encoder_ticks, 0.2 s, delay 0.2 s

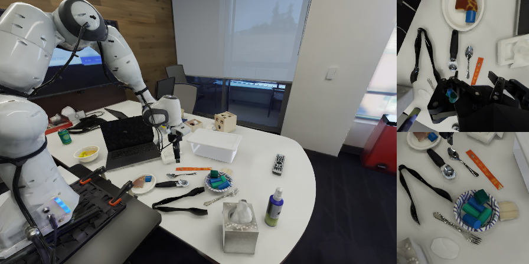R joints 12 38 -21 -128 38 161 8, 502 -125 131, -1 0 -100, 77 64 0, 87. Camera -64 -622 671, 75 47 -46, 51 -86 -4
2179,2480,1814,597,2479,3874,2138,87

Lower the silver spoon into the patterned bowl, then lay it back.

done
